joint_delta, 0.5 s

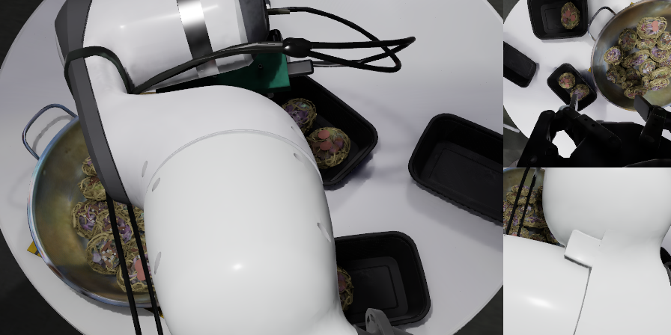R joints -14 22 -9 -94 -5 115 8, 602 -275 287, -6 -13 -99, 46 88 -14, 88. Camera 141 -13 1105, 40 -25 -88, -53 -85 0

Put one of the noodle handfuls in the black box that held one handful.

R530544500494548548678500
